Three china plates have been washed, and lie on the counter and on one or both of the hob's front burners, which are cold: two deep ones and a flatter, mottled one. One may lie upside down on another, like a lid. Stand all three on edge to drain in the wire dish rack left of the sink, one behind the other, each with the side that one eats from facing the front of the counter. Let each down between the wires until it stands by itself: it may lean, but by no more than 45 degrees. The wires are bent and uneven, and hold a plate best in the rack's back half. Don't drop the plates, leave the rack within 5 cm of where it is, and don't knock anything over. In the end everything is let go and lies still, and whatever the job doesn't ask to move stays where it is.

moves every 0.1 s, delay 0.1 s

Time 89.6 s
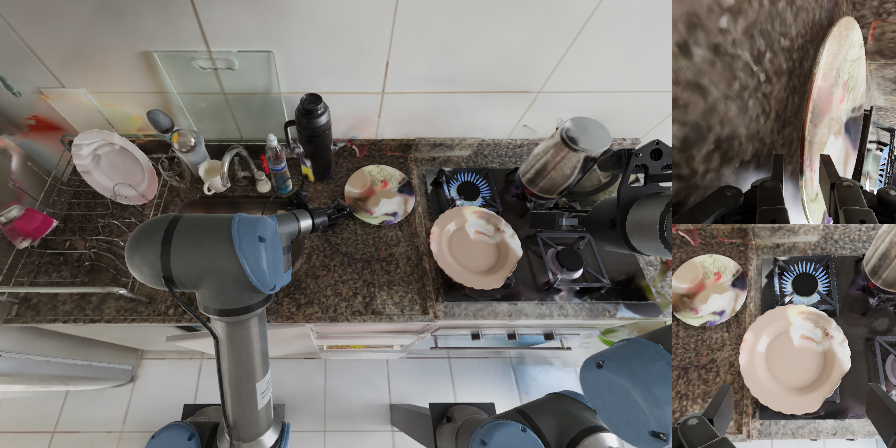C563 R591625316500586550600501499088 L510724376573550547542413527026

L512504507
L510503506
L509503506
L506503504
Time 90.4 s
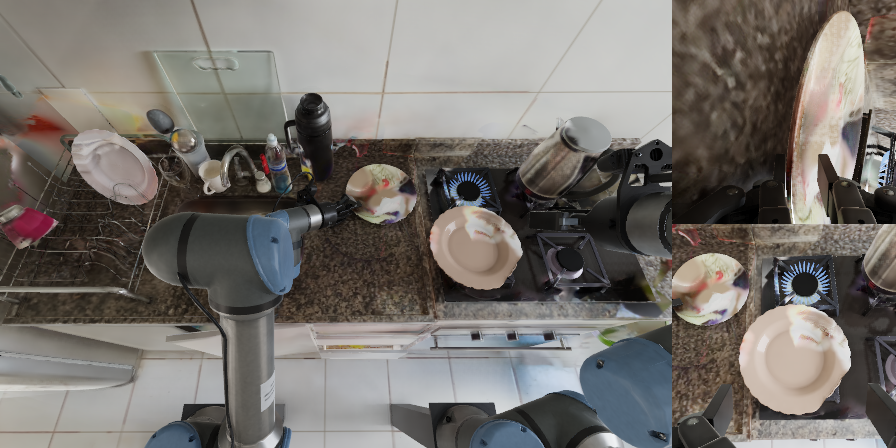C563 R591625316500586550600501499088 L516725380573550547542413527024

L500500499500500500491
L500500499500500500491
L499501500500500500491
hold
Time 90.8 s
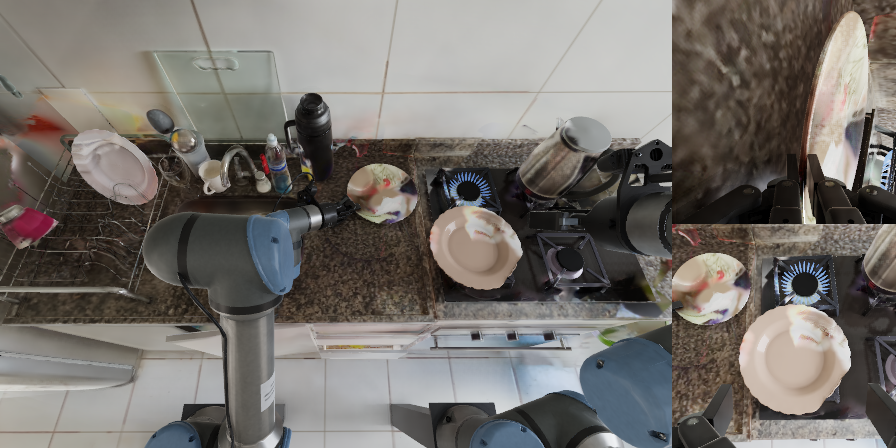C563 R591625316500586550600501499088 L516725380573550547542414527008

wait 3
L499494500
L498488499
L498483498
L498482498
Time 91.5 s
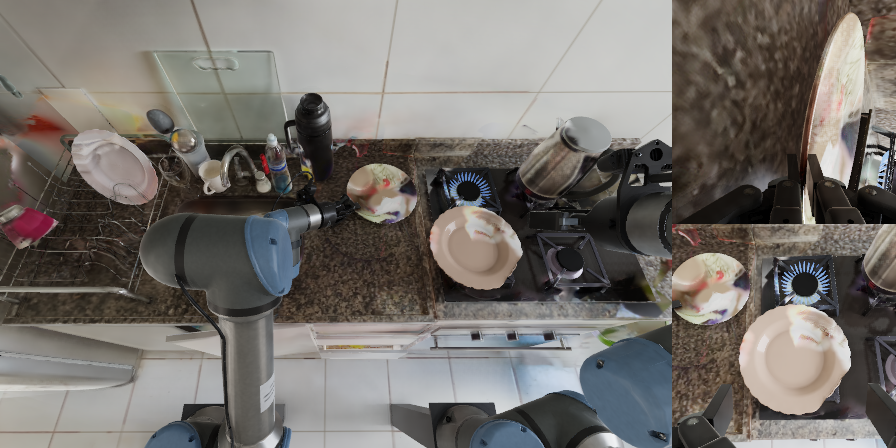C563 R591625316500586550600501499088 L515723380573550547542414528007

L498482499
L498481499
L498481498
L499483498
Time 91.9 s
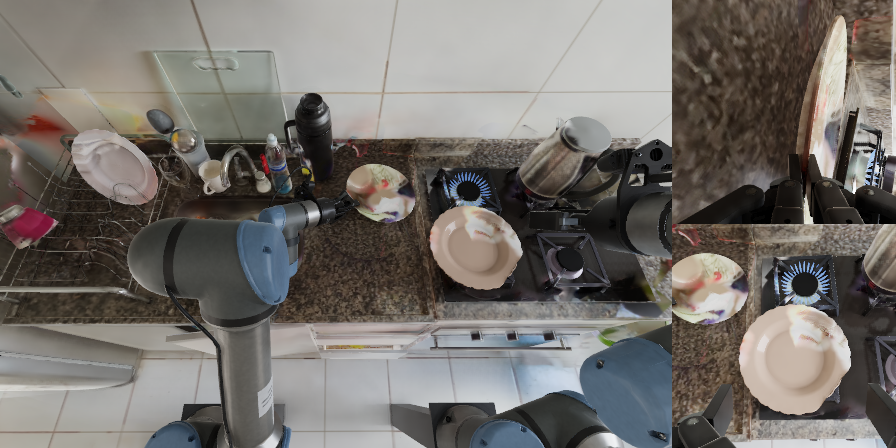C563 R591625316500586550600501499088 L515718379573551547542414528006

L498483499
L499483499
L498480498
L499481498
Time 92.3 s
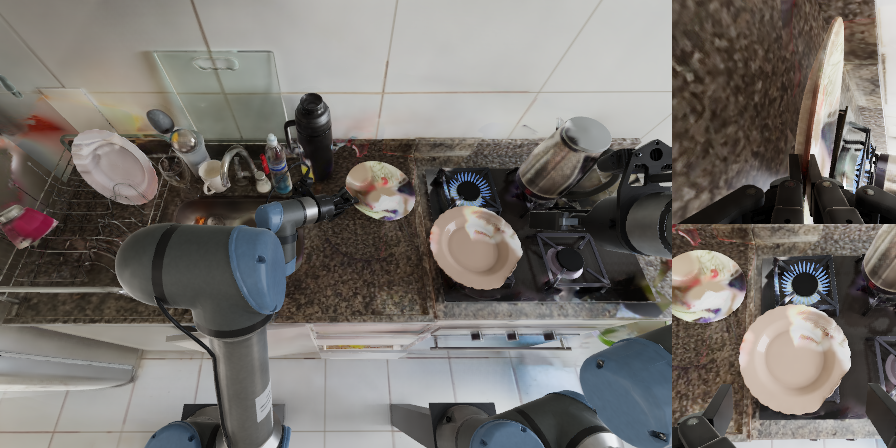C563 R591625316500586550600501499088 L514712379573551547542414528006

L498480498
L498481499
L498480499
L499483499
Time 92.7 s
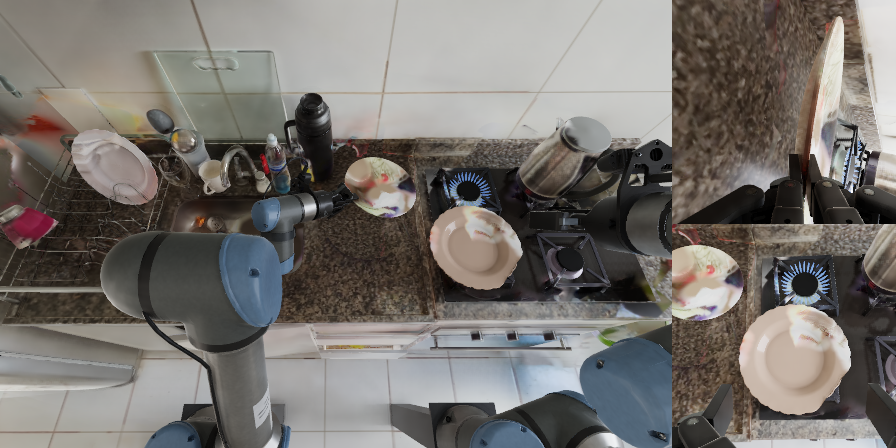C563 R591625316500586550600501499088 L513706378573551547542414528006

L500489499
L500495499
L500497500
L500497500
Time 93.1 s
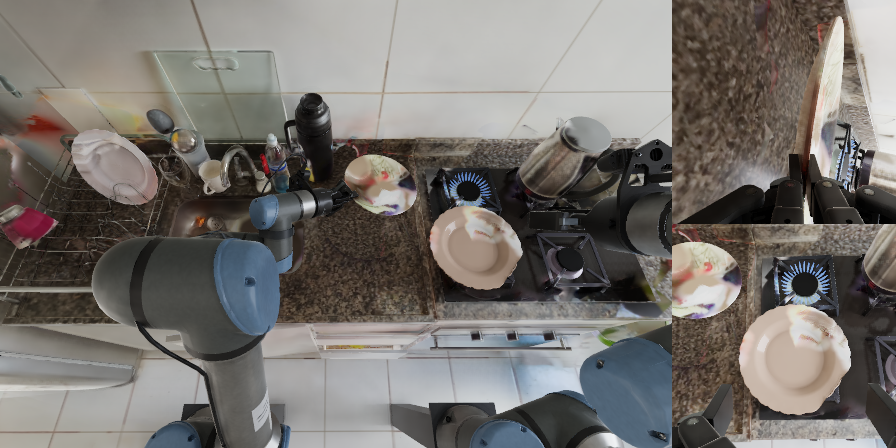C563 R591625316500586550600501499088 L513704378573551547542414528006

L501497500
L501497500
L500497500
L500498500
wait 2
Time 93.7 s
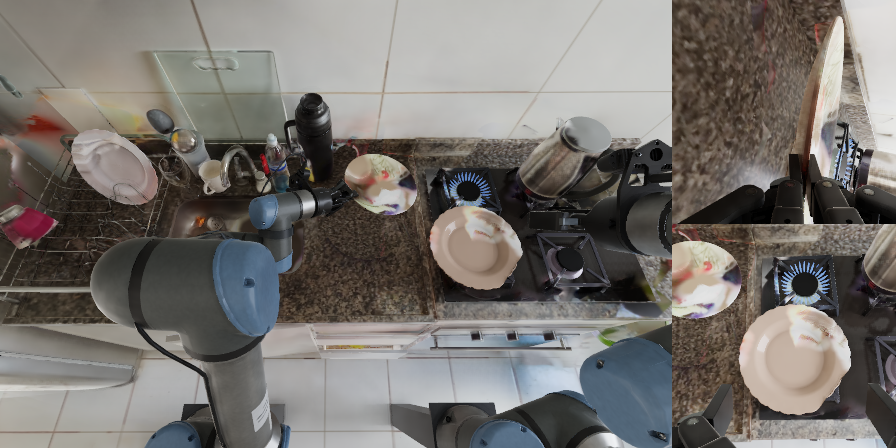C563 R591625316500586550600501499088 L513703378573550547542413527006

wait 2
L498498500500500502494
L496496499501501504494
L493493498501501507494
L491491496501502508494
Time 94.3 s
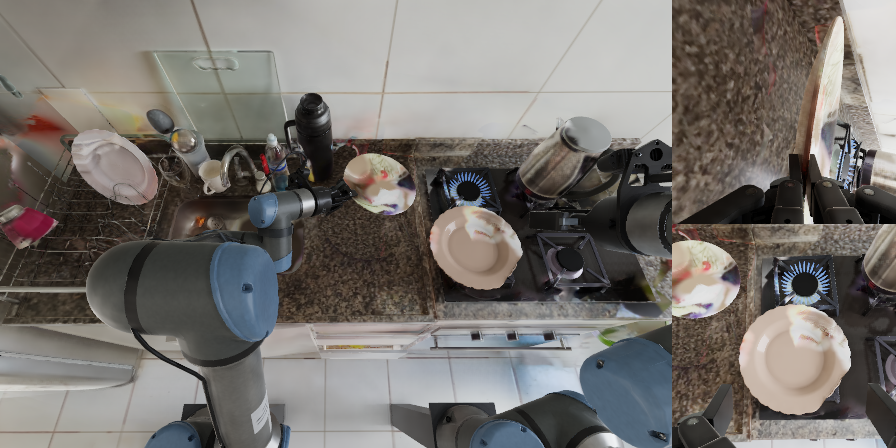C563 R591625316500586550600501499088 L512702378572552547545415527006

L489488495501503510494
L487487492502504512494
L484485489502505513494
L482484484501506515494
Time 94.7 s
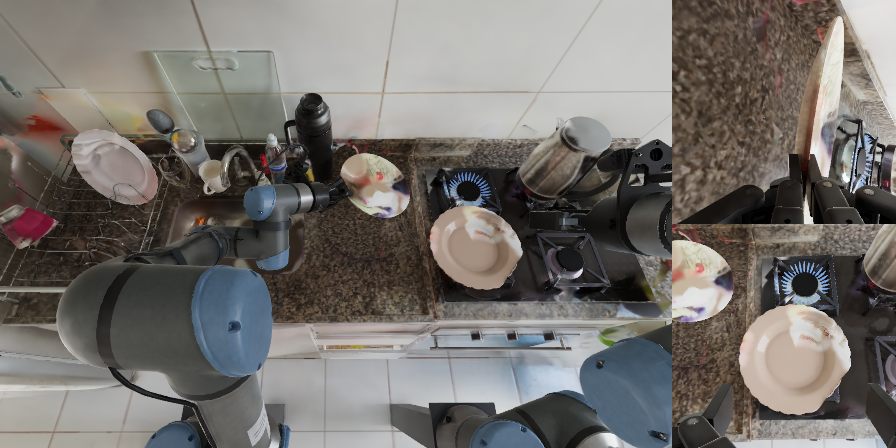C563 R591625316500586550600501499088 L508698376566560545557421523006

L480484479500508515494
L479484473500509517494
L477484467500511517494
L476483461499512518494
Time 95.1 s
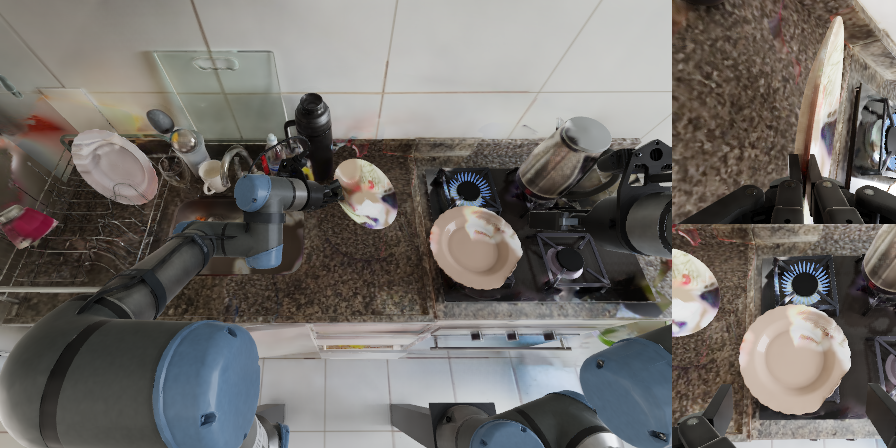C563 R591625316500586550600501499088 L501692368557572539573434517006

L475483455498514517494
L473484450497515517494
L472485445497516517494
L472486440496517516494
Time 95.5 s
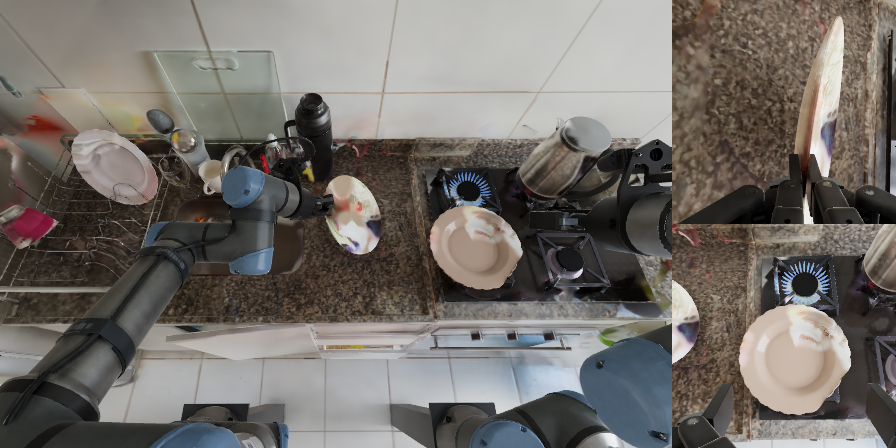C563 R591625316500586550600501499088 L493687353547583529586449506006

L473486436496518515494
L473487433495519514494
L473488432494519513494
L474489432494519512494
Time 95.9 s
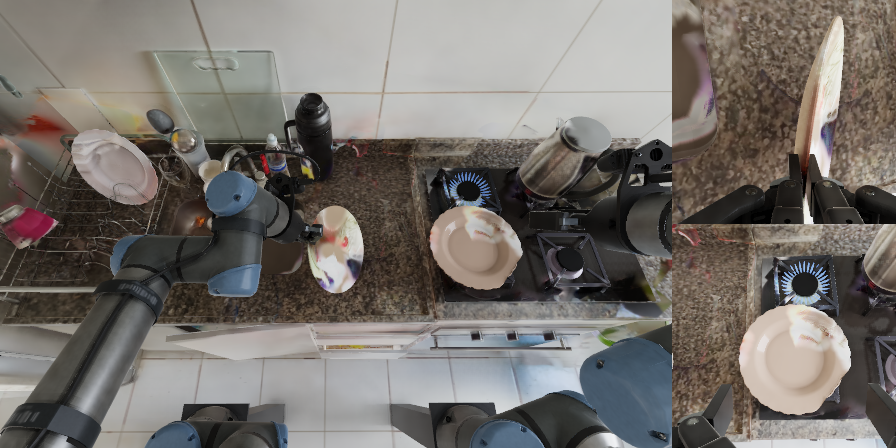C563 R591625316500586550600501499088 L483681331535592515593467487006

L475490433493518510494
L477491435494518509494
L478491438493517508494
L481493443494516507494
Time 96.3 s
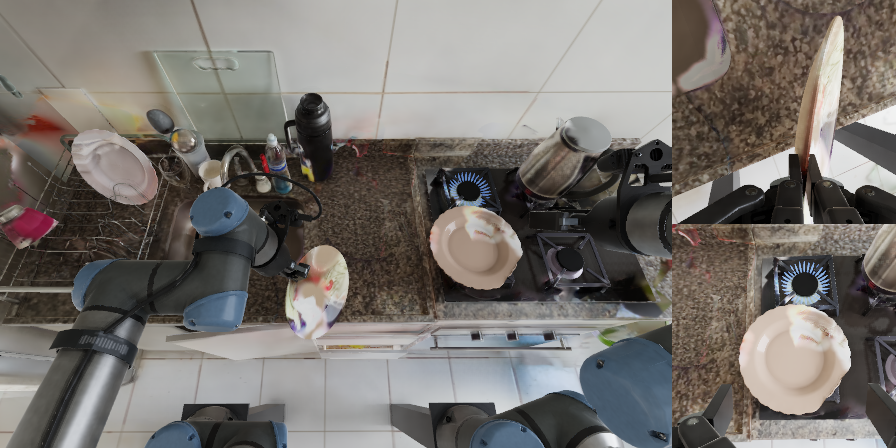C563 R591625316500586550600501499088 L475677306524597500592477468006

L483494449494514505494
L486495456495512504494
L488496464495509503494
L491498473496507503494
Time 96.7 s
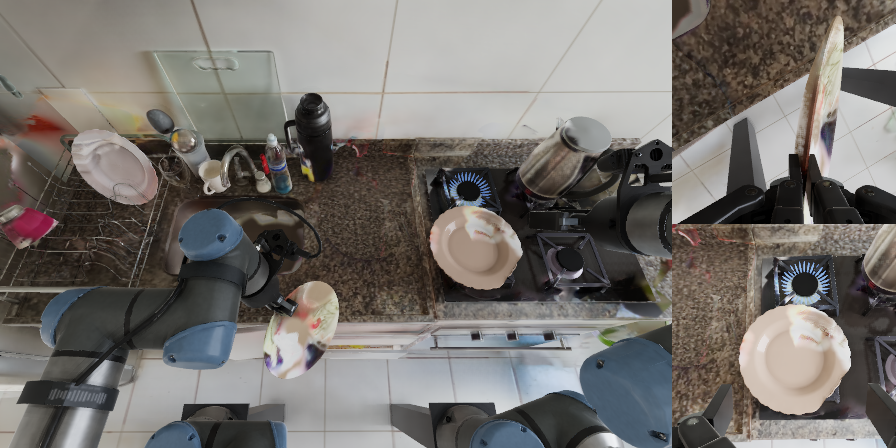C563 R591625316500586550600501499088 L468674286516598489585481452006

L495499484498504502494
L497500493
L499501497
L499501498
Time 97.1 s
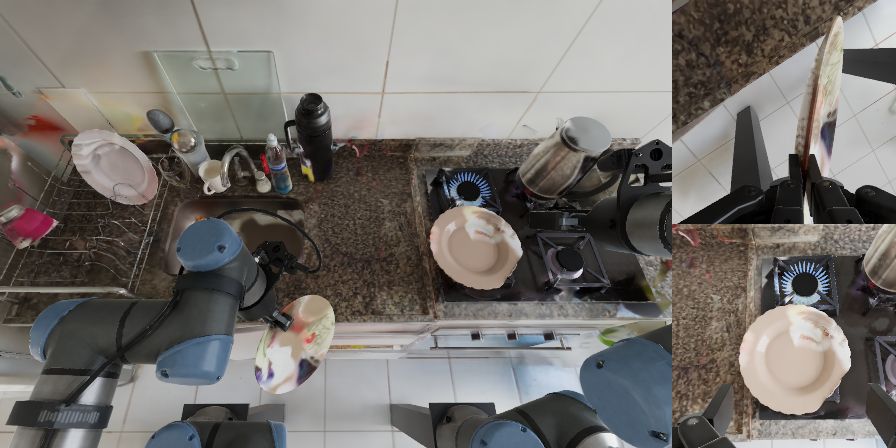C563 R591625316500586550600501499088 L466674280513598486583482448006

hold
hold
L499499502
L497497508501502499494
L494492519502504499494
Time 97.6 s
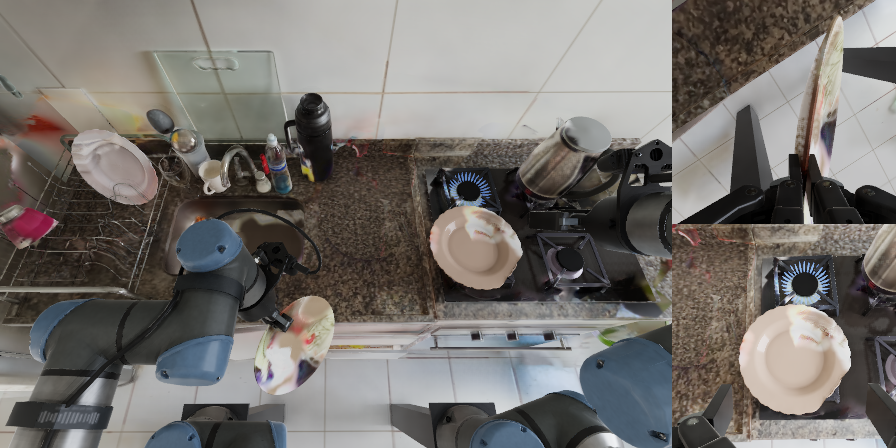C563 R591625316500586550600501499088 L466674280513598486583481448006

L490488530504506498494
L485483540505507498494
L479481547507509498494
L474477554508510499494
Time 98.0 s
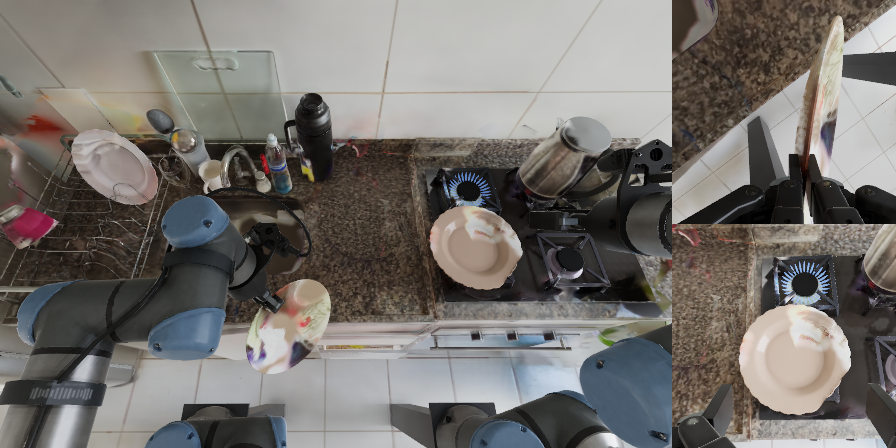C563 R591625316500586550600501499088 L462669291514598490579483441006

L468476560509512499494
L460474565509513500494
L453474569510514500494
L446473570511515502494
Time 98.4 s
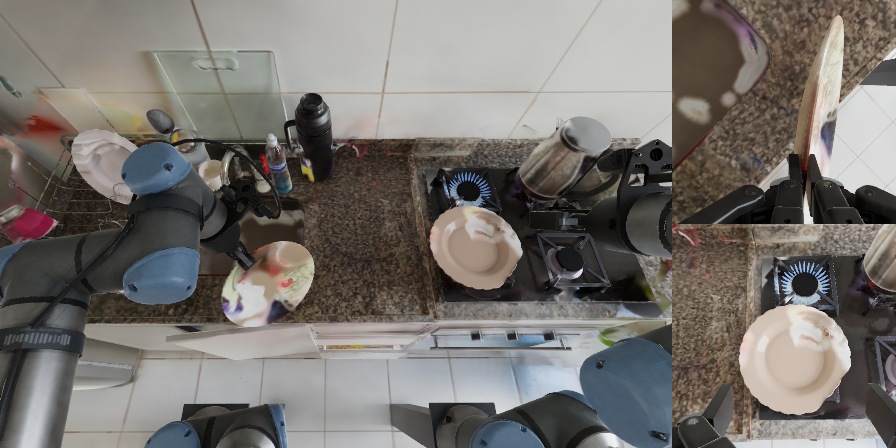C563 R591625316500586550600501499088 L449660313514599499568489428006

L437474570511515503494
L430475569511516504494
L423476566510516505494
L418477562510516506494
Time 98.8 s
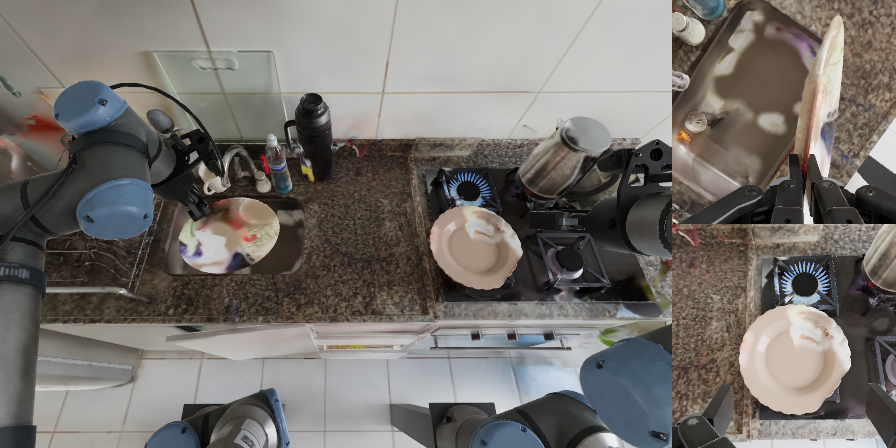C563 R591625316500586550600501499088 L429652335511599508556501417006

L413479557510516507494
L409481551509516508494
L408483544508515509494
L408485537507514510494
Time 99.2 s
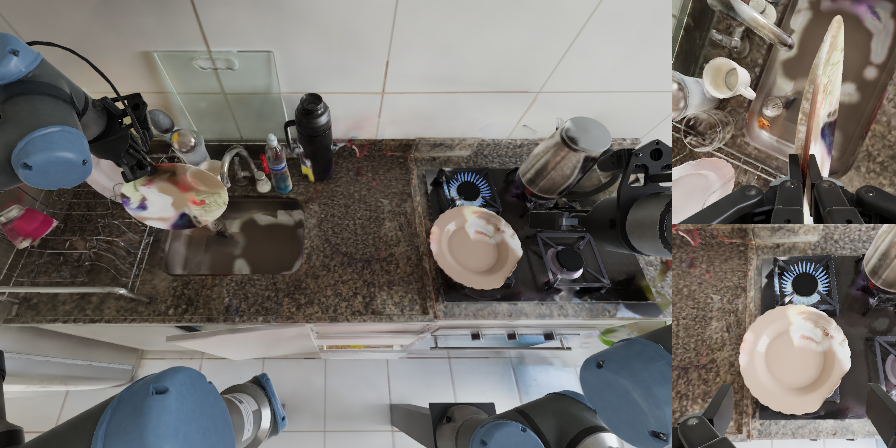C563 R591625316500586550600501499088 L394643358505598520534517408006

L410487530506513510494
L414489524505512509494
L420491519504511509494
L428493514503510508494
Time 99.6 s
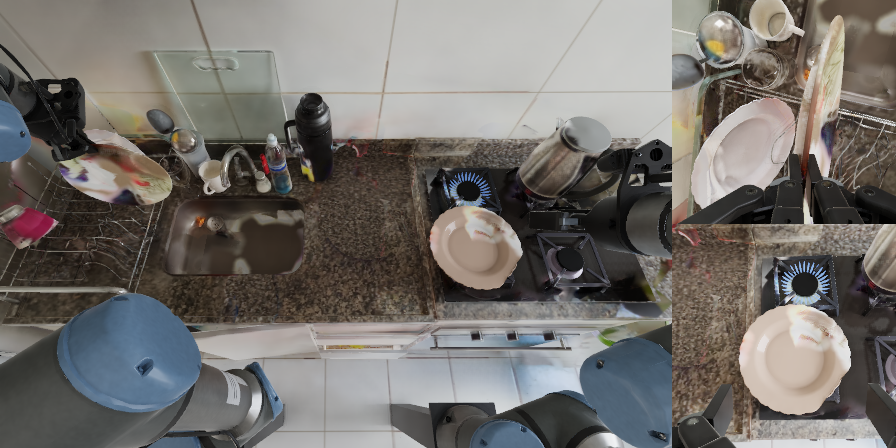C563 R591625316500586550600501499088 L361639368497596527516527405005

L438494509503509508494
L449495505502507506494
L463497503501505505494
L478498503501502503494
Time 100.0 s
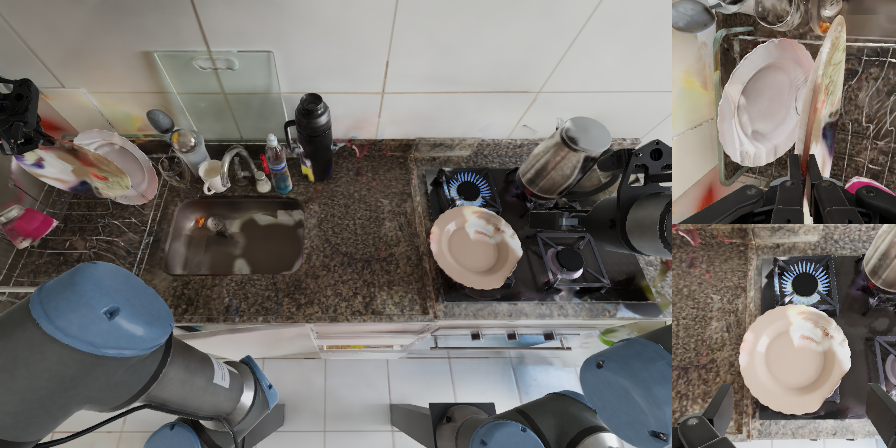C563 R591625316500586550600501499088 L340637371491595530503531405005

L491500501
L497500501
hold
hold
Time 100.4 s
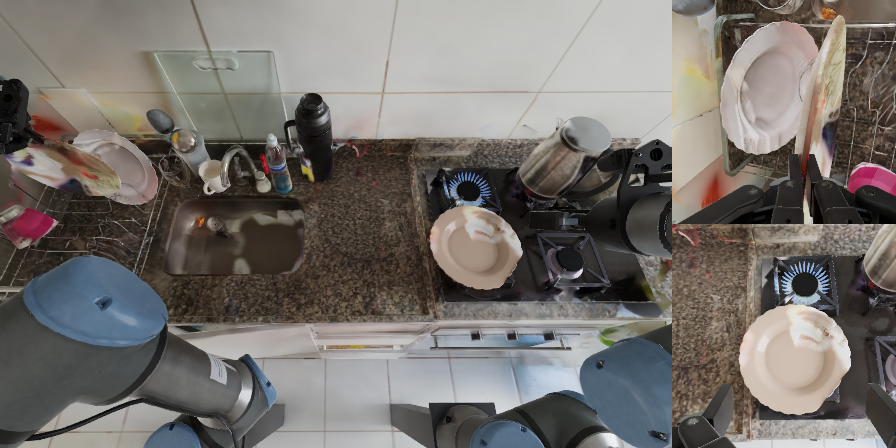C563 R591625316500586550600501499088 L336636371490594531502532405005

hold
L500503500500500499494
L500505500
L500511500499500498494
L501515500499500497494
L501517500499499497494
L501517500499499497494
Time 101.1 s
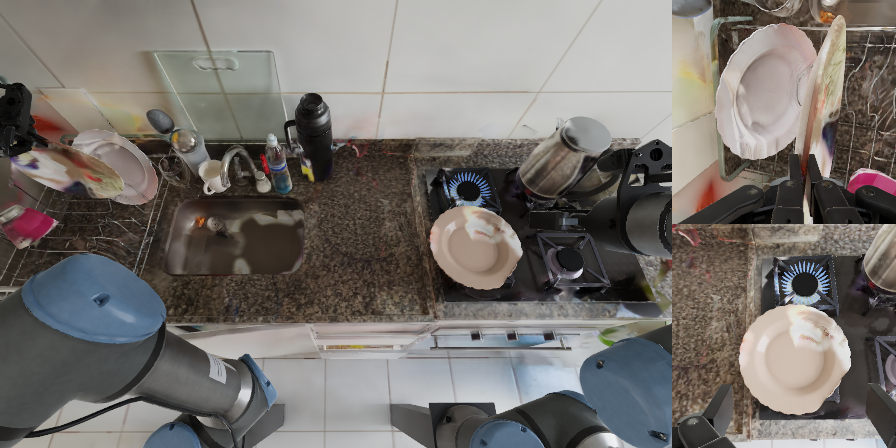C563 R591625316500586550600501499088 L336640371492595531503531405005

L500517501
L500517501
L500517501
L500517501
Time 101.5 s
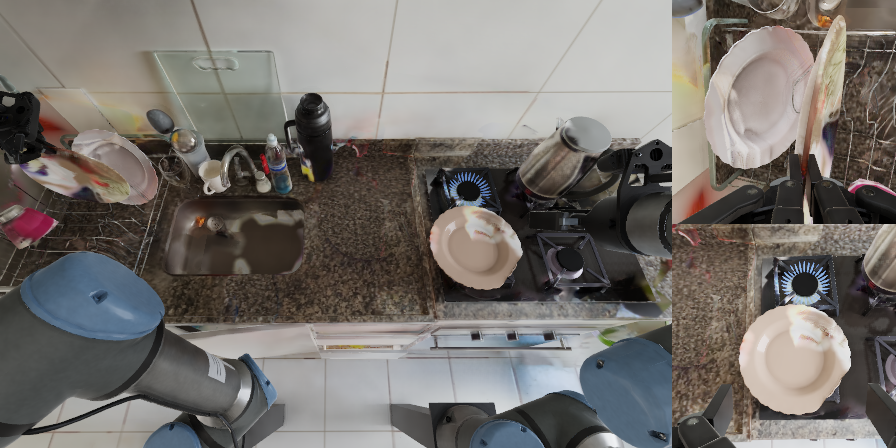C563 R591625316500586550600501499088 L336646371494595530504530405005

L500517501
L501517501
L501517501
L501517501
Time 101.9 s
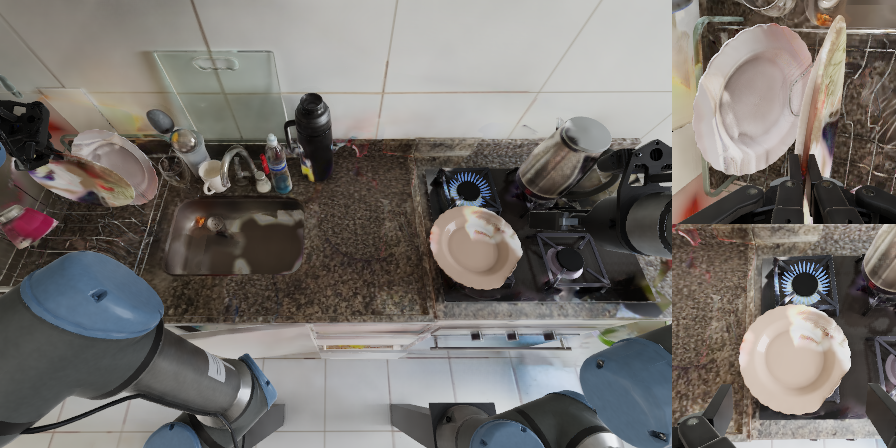C563 R591625316500586550600501499088 L336651372494595530504530405005

L500517501
L500516501499500500494
L501517501
L501517501
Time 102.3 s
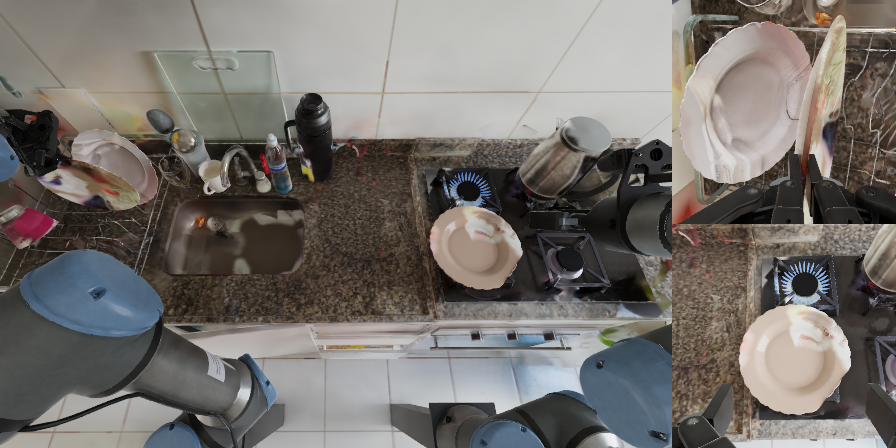C563 R591625316500586550600501499088 L336657372494595530504530405005

L501517502499500500494
L500516503498500500494
L500516504497500500494
L500516505496500500494
